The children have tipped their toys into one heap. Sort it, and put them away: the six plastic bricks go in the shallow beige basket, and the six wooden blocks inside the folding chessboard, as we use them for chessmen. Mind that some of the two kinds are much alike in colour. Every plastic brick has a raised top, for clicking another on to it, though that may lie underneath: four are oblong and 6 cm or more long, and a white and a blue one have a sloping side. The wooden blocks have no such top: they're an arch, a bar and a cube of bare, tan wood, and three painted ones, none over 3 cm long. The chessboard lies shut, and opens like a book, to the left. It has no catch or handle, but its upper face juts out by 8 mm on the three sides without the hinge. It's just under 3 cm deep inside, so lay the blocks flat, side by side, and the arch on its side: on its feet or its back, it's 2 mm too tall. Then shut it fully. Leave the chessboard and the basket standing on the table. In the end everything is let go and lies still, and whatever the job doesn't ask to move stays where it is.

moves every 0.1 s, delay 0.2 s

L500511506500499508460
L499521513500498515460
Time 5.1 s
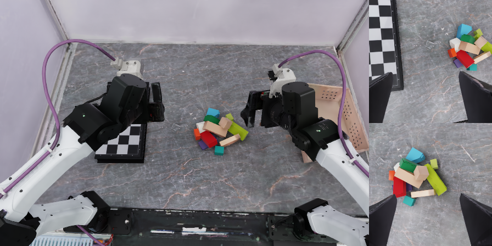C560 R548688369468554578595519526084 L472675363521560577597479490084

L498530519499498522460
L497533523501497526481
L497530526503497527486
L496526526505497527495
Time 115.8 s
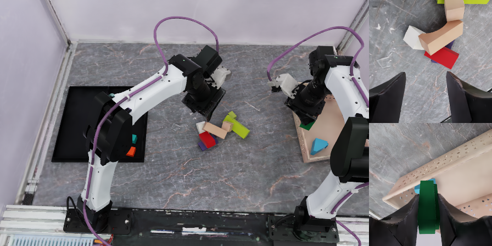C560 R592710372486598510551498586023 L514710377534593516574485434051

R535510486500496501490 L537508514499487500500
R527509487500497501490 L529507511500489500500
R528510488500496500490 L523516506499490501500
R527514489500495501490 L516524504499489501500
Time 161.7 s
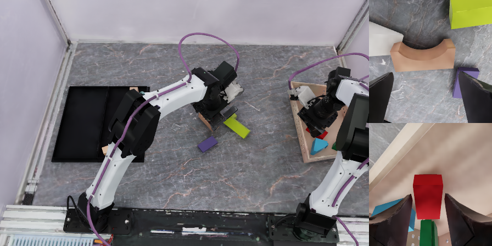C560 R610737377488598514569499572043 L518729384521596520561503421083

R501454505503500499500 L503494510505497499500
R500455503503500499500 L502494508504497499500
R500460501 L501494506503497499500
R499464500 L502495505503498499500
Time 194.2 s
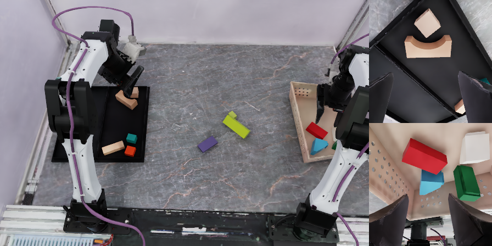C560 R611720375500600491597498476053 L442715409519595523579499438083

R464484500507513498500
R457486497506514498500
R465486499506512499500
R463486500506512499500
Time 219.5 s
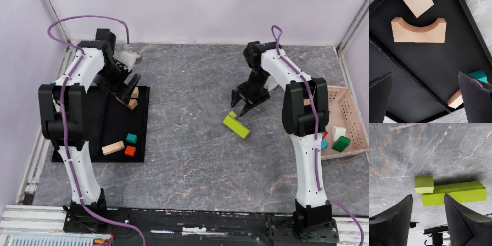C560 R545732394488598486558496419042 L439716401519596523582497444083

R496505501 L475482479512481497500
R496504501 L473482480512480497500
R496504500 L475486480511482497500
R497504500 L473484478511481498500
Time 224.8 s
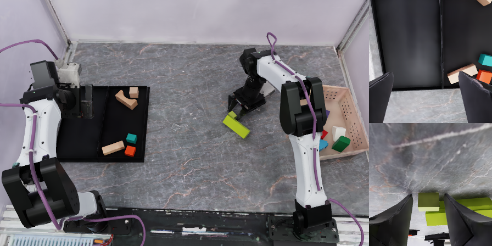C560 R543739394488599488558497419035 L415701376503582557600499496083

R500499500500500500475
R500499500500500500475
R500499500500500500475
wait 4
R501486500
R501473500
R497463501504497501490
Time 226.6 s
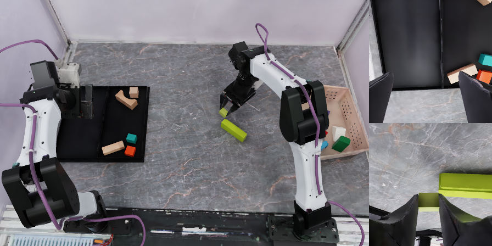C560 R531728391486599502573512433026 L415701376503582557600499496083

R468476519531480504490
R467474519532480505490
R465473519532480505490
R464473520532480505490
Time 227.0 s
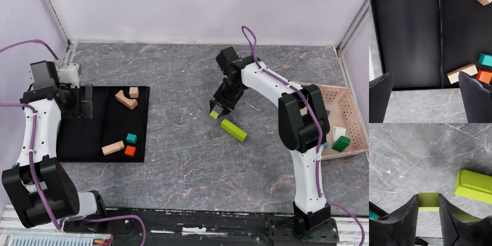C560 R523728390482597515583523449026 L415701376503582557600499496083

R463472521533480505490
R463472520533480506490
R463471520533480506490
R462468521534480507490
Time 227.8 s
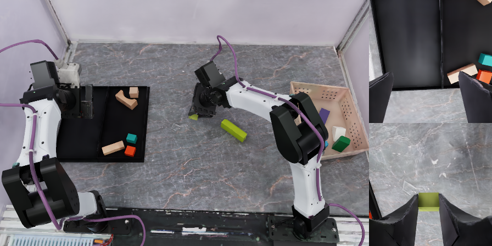C560 R503728391466585541592539496026 L415701376503582557600499496083

R458461520535481509490
R457461520535481509490
R458464518534481509490
R458467517534480508490
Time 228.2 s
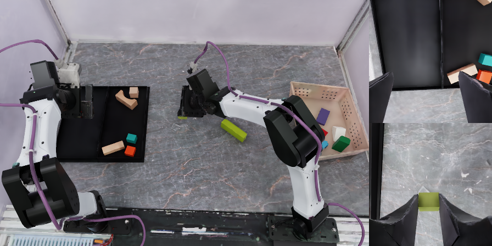C560 R493726391454573550589540522026 L415701376503582557600499496083

R458472515533480508490
R458478513532480507490
R458484510530480507490
R458484508530479507490
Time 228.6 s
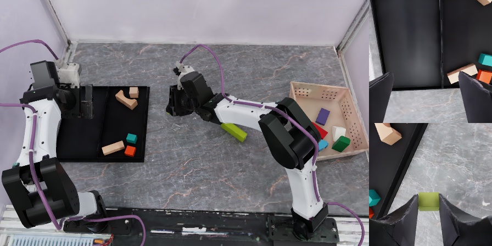C560 R482721393442558557581536546026 L415701376503582557600499496083

R458480508531479507490
R457476508532479508490
R455472509533479509490
R453468510533479511490
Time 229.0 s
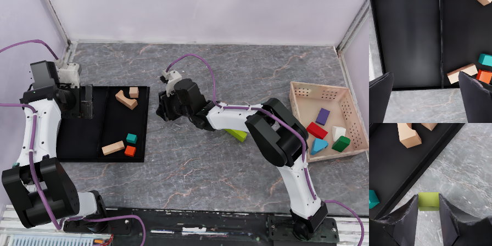C560 R473725393431548554570526566026 L415701375503582557600499496083

R451463511534478512490
R447462510531482512490
R443463509527485511490
R450464507522489511490
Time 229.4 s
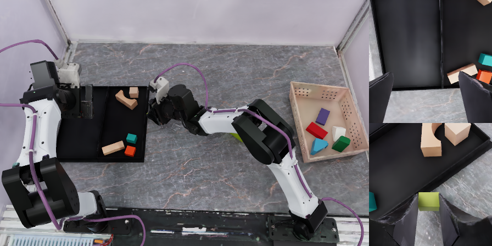C560 R463727393420537548556514582026 L415701375503582557600499496083

R451471505517493509490
R456478506513496508490
R457481509511498508490
R462486508509499506490
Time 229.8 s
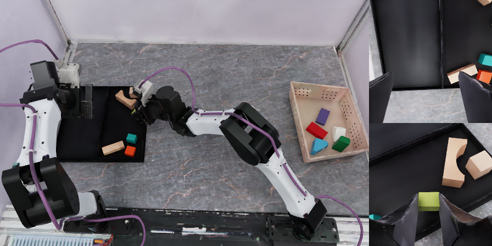C560 R449726393414529542545505589026 L415701375503582557600499496083

R474493507508501505490
R484494509507502504490
R490494510507502505490
R492490512508502505490
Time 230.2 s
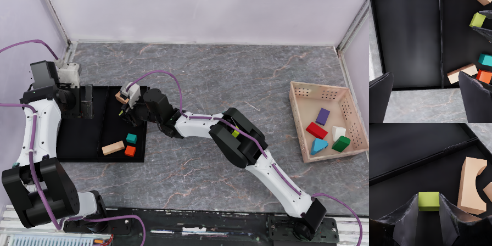C560 R439729392412526540543504590026 L415701375503582557600499496083

R491485512508502506490
R492488511508502506490
R492491511508501505490
R492494510507501505490
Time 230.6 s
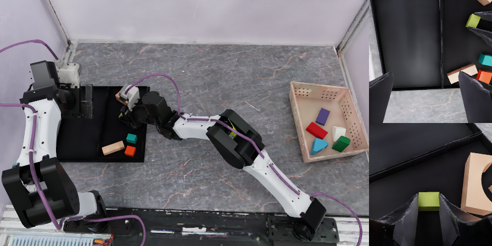C560 R438731392412526541543504590026 L415701375503582557600499496083

R493495509507501504490
R494495507506501504490
R496495506506501503490
R496495506505501502490
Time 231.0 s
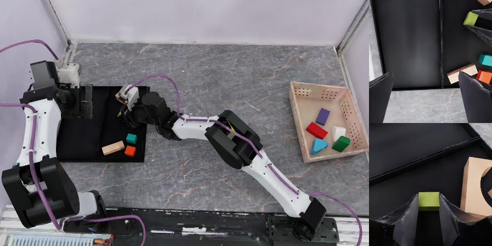C560 R436731393412523541543503590026 L415701375503582557600499496083

R496495506505501502490
R497495506505501502490
R497495505505501502490
R498495504504501502490
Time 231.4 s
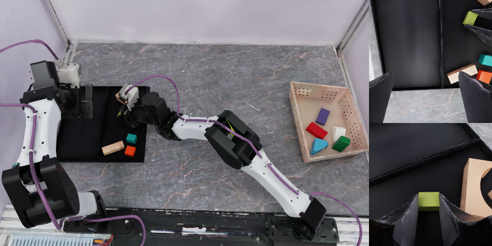C560 R436731394412522542543502590026 L415701375503582557600499496083

R499495504
R499495503
R500495502
R500495502
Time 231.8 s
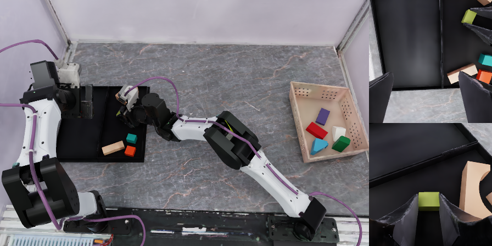C560 R436731394412520543544500590026 L415701375503582557600499496083

R500495501
R500496501
R500496501
R500496501
R500496501
R499496501
R499496501
R499496501
R499496501
R499496500
R499496500
R499496500
R500497501
R500496501
R500497500500500500514
R500497500500500500513
R500497500500500500512
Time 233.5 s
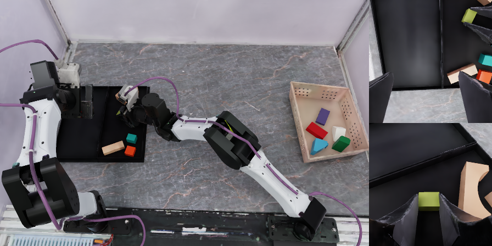C560 R436731395412520543544499590026 L415701375503582557600499496083

R500497500
R500498500
R500498500
R500498500
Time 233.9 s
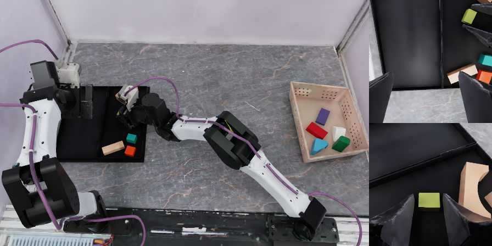C560 R436731395412520543544499590038 L415701375503582557600499496083

R510487497
R520477493499501499500
R534474491497504498500
R541466491497506499500
R544463496497508500500
R548470499496510500500
R551481500494511499500
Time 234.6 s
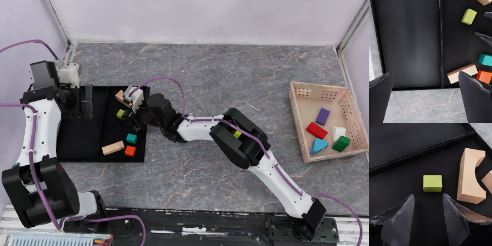C560 R443727390414525544545500589038 L415701375503582557600499496083

R554489498493512498500
R540494498494509498500
R539493497495509499500
R541492496494509499500
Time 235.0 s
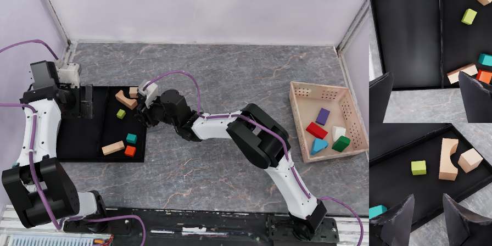C560 R457721389418528550553502585038 L415701375503582557600499496083

R551496493493510497500
R541495496494508498500
R542494497494509498500
R544498495493509497500
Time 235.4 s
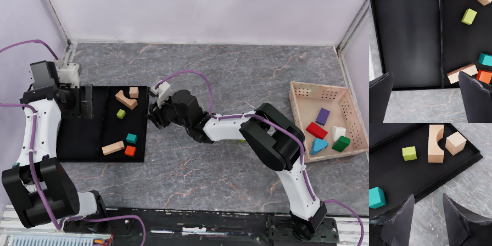C560 R468718388422531555559504581038 L415701375503582557600499496083

R553506490491510495500
R544507492492508495500
R544504493492508496500
R546505492491509495500
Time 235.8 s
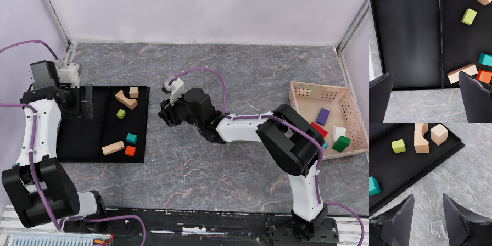C560 R478714387427533559564506576038 L415701375503582557600499496083

R554509489490510494500
R545509490491508495500
R545508491491508495500
R546511490490508495500
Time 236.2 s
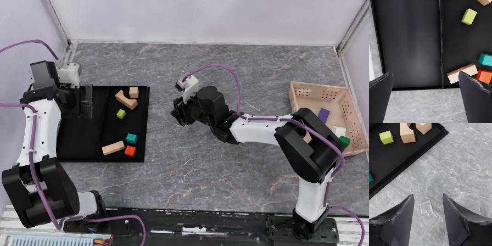C560 R490711386432537563570507571038 L415701375503582557600499496083

R554514487489510493500
R545514488490508494500
R545512487490508495500
R546514486490508494500
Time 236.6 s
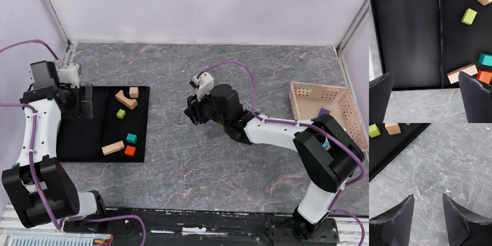C560 R501709386437541567575508566038 L415701375503582557600499496083

R554518484488509493500
R544517486489508494500
R544515486490508495500
R545517484489508494500
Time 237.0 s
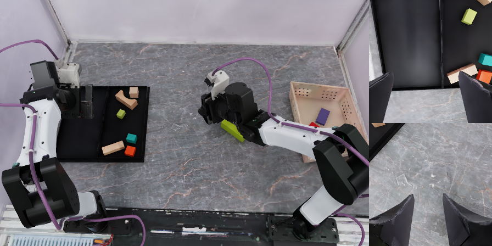C560 R513706385444544570580508559038 L415701375503582557600499496083

R554520482487509493500
R544519484488507494500
R543518484489506495500
R543521481488506494500
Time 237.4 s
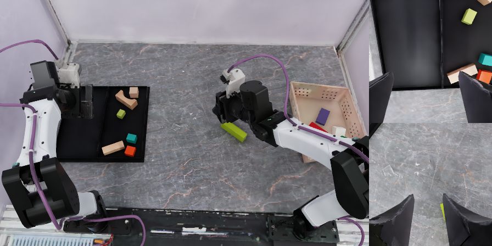C560 R525704384451548573585509552038 L415701375503582557600499496083

R550522479486507493500
R541520481488505494500
R540518481489504494500
R541520479488504494500
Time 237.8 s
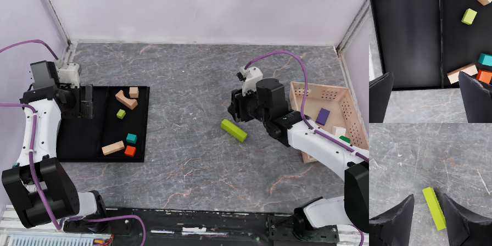C560 R537703383459552574590509543038 L415701375503582557600499496083

R548521479487505494500
R539521480488504495500
R537520479488503495500
R537521478487503495500
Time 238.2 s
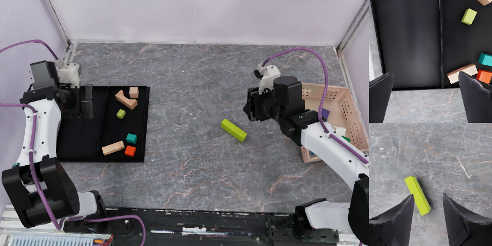C560 R550701382466556575593509536038 L415701375503582557600499496083

R544519478486504494500
R536516481489504495500
R534512482489503496500
R533508483490502497500
